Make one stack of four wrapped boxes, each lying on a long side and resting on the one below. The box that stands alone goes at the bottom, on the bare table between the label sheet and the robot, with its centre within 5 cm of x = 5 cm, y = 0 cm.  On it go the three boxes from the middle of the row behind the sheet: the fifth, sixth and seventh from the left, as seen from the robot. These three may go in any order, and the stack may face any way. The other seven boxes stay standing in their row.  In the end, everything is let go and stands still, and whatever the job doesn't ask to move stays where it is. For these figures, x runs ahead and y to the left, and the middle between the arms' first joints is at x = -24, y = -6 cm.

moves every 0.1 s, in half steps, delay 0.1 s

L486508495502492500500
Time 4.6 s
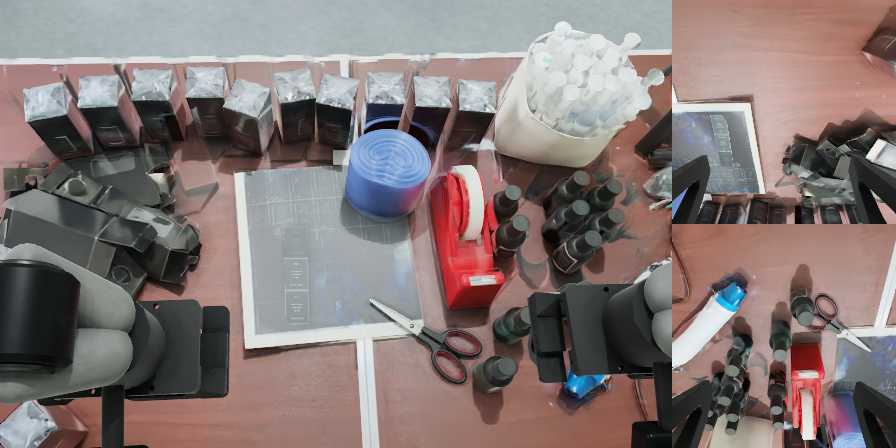C569 R559636274500600501400500496089e621578216 L468636269501600501400501495089e411578204

L473518489504482502500
L453530478504472506500e474406469
L446540467502468506500e484320495
L432540466503468510500
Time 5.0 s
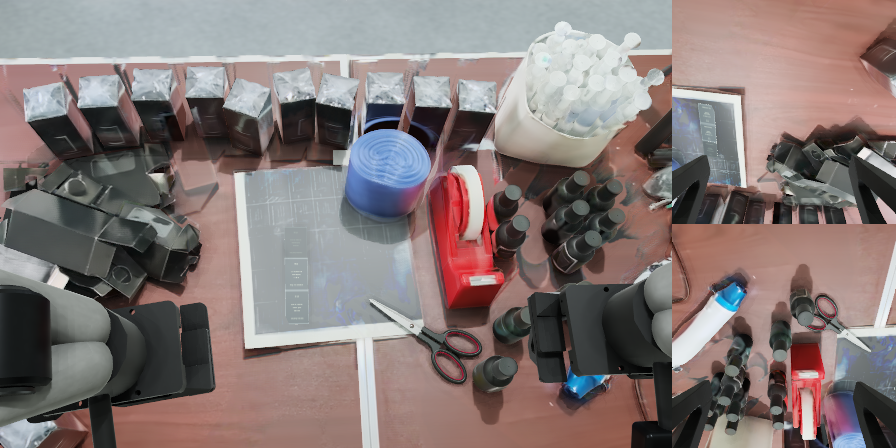C569 R559636274500600501400500496089e621578216 L463639267502600505402503479089e409569201

L423530472505466512500
L431518486511466511500
L437520489512466509500
L441526481508466506500
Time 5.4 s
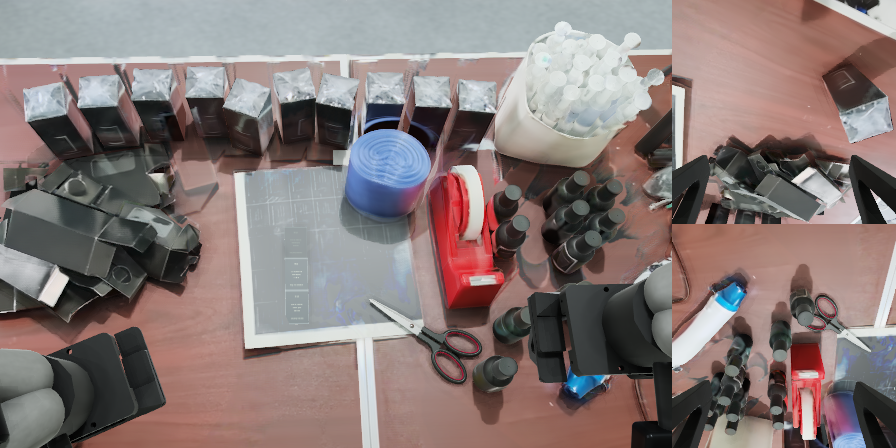C569 R559636274500600501400500496089e621578216 L452645262496600508409499459089e410544200

L439528479508466506500
L461520482504480504500
L465518482504484504500
L467520484504480504500e501504486
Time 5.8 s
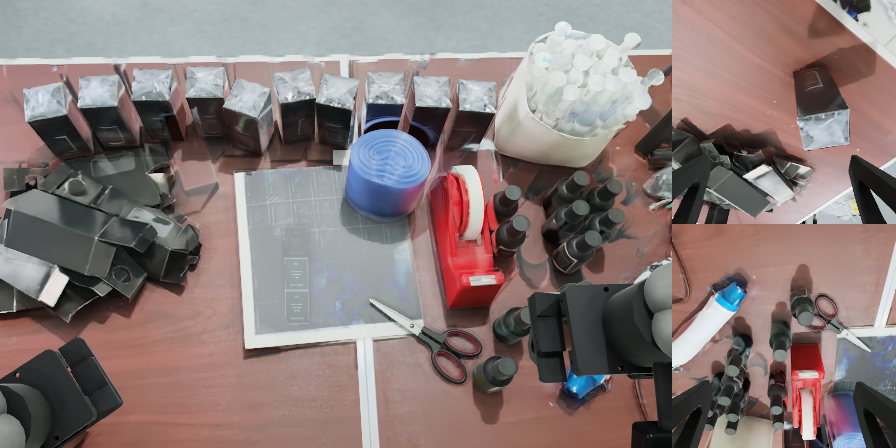C569 R559636274500600501400500496089e621578216 L442649259490599511420499440089e412538199

L463524476502478504500e501506482
L480510499504488502500
L487502513508492500500
L488510501506492500500
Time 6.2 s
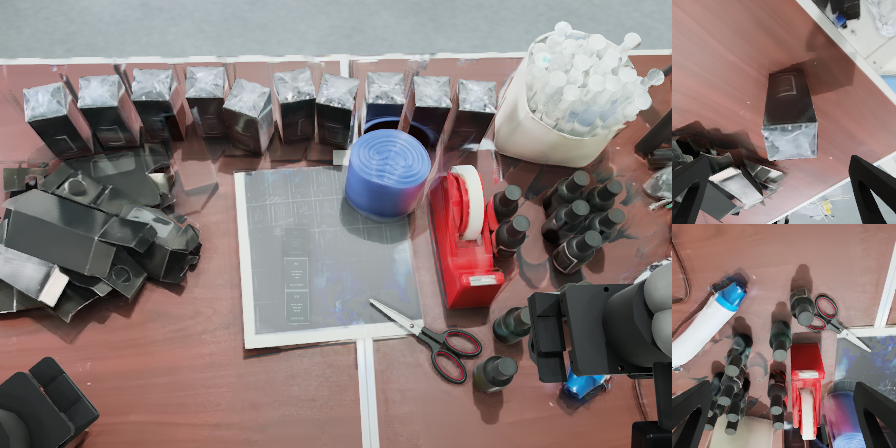C569 R559636274500600501400500496089e621578216 L436653255486598511428498430089e412538196

L484514493502490500500
L486512493502492500500
L486512493502492500500
L491512489500494500500e499512488
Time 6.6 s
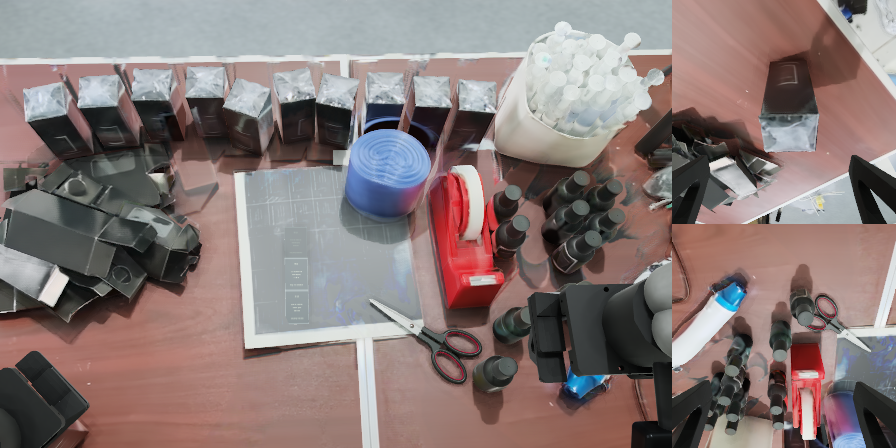C569 R559636274500600501400500496089e621578216 L434653256485598514432501427089e412538196

L487512489500494502500e501512486
L494504508504496502500
L499498518506496500500
L500506502
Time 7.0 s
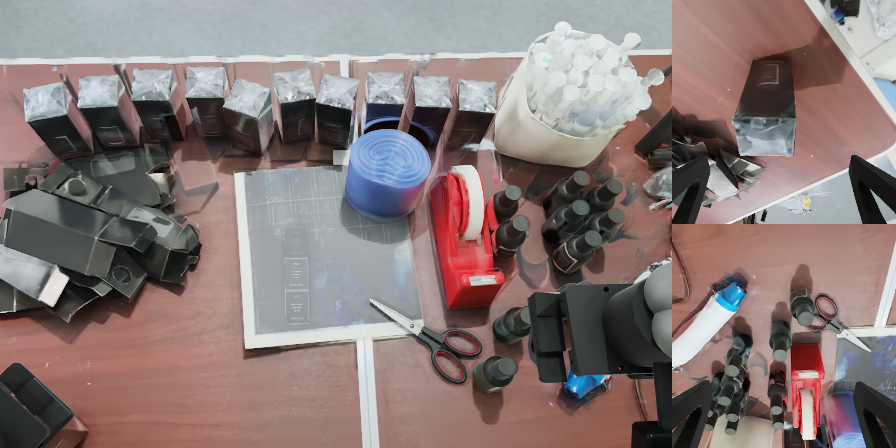C569 R559636274500600501400500496089e621578216 L430655254483598513436499423089e413539194

L506508498
L510508497
L508506496
L508508496
L506506498
L506506498
L504504498
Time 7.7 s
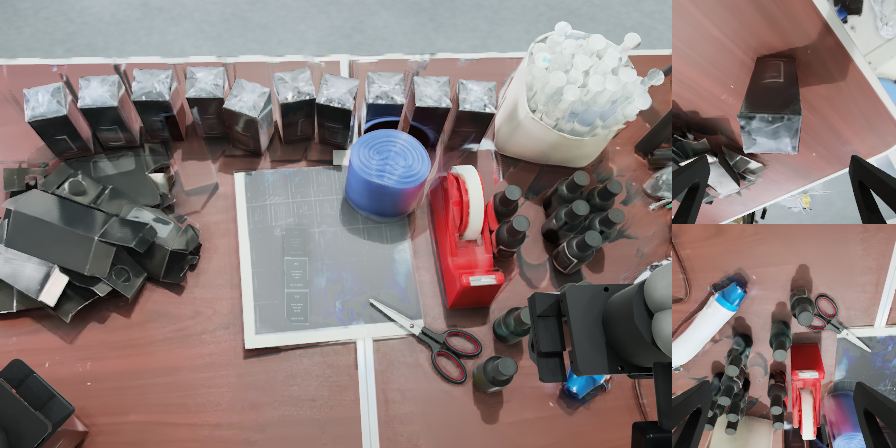C569 R559636274500600501400500496089e621578216 L431655255483598514437500423089e413539194

hold
hold
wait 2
L506514500504506504500
L516530501506510508500
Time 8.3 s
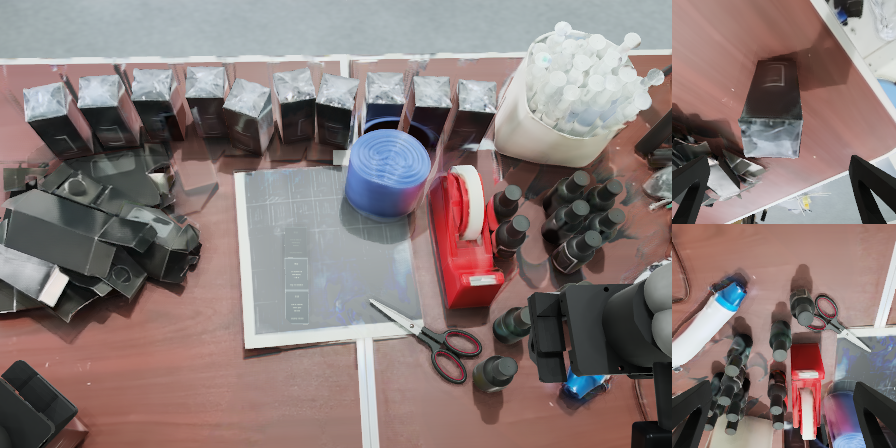C569 R559636274500600501400500496089e621578216 L431656255483597514436500423089e412540194

L514546499509508513500
L502546502511502515500
L498540502511500513500
L500524502508500508500
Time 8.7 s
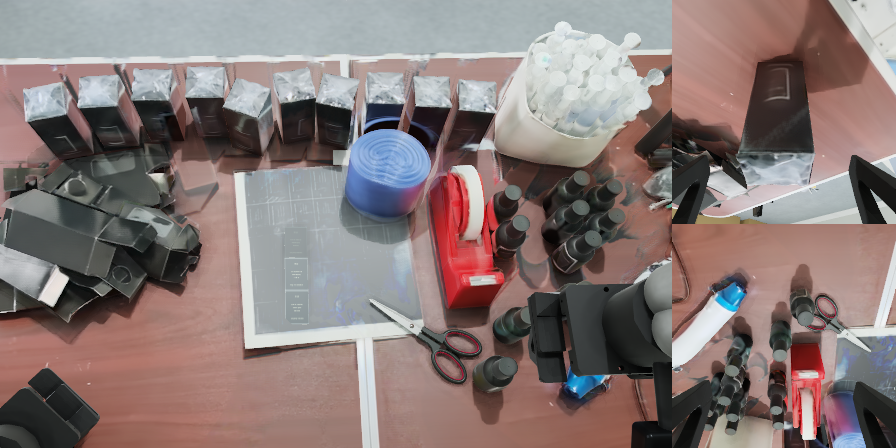C569 R559636274500600501400500496089e621578216 L432663256475594523433501425089e411548196

L496520500506500508500
L494518502506500508500
L494520500506500508500
L498518498504500506500
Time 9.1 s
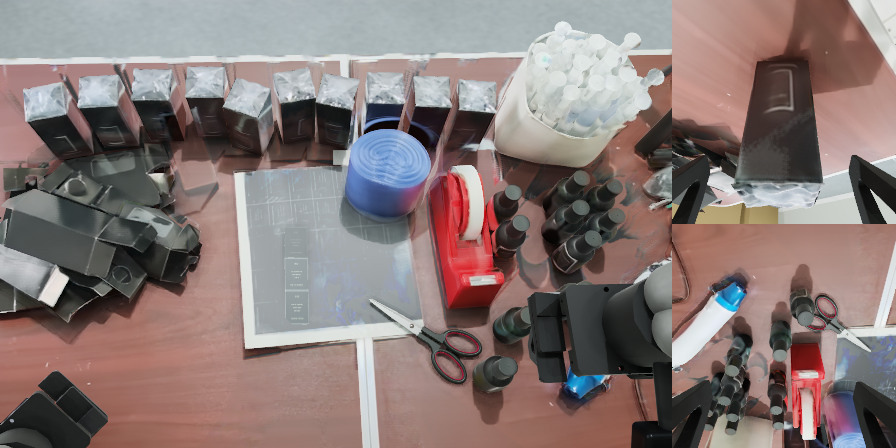C569 R559636274500600501400500496089e621578216 L431667256470591528433501425089e410554196

L498514500502500506500
L496512502502500506500
L496512502504500504500e508508508
L496512500504500504500e507508510
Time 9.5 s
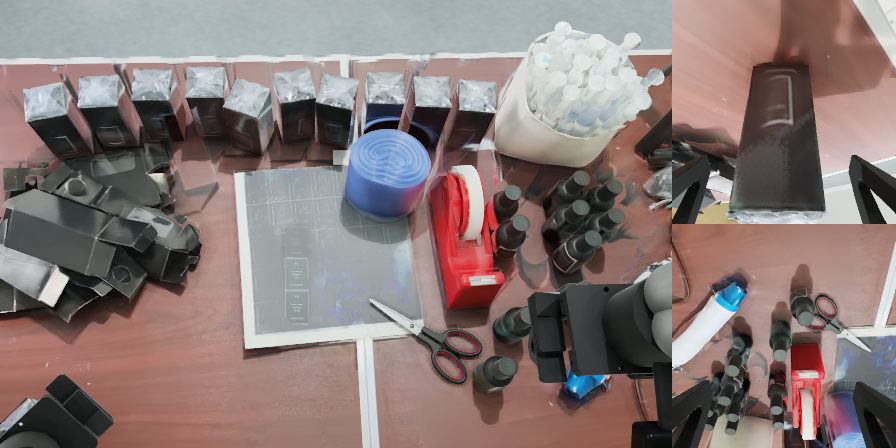C569 R559636274500600501400500496089e621578216 L431669257467590530433500425089e410558197

L499500520508502504500
L500486540512502505500
L501496514
L498496506
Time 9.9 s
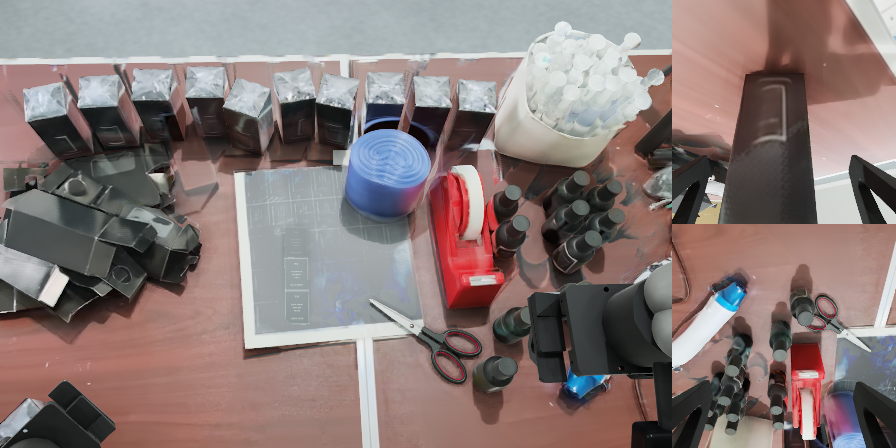C569 R559636274500600501400500496089e621578216 L430672256465588531434500425089e411559198

L498496504
L498496504
L496498504
L496498504
